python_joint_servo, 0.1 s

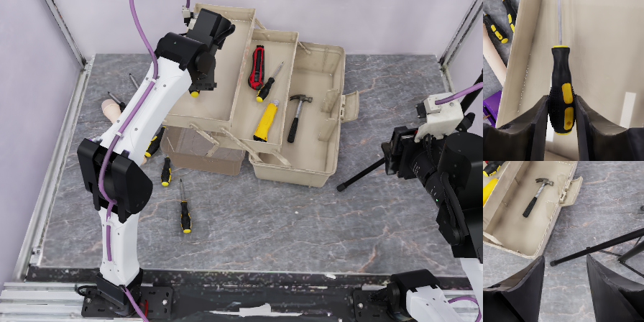R joints 11 40 57 -37 1 0, 248 -255 306, 92 17 -34, 18 -98 0, 46. L joints -26 116 124 -66 -28 -21, 450 160 242, 63 20 -75, 11 -98 -18, 24. Camera -169 17 962, 50 3 -87, 2 -100 -3
right.servo_j([0.183, 0.701, 0.996, -0.639, 0.009, 0.005])
right.gripper.move(0.046)
left.servo_j([-0.456, 2.033, 2.173, -1.143, -0.485, -0.361])
left.gripper.move(0.024)

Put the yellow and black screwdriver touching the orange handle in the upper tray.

left.servo_j([-0.442, 2.027, 2.094, -1.014, -0.467, -0.341])
left.gripper.move(0.000)
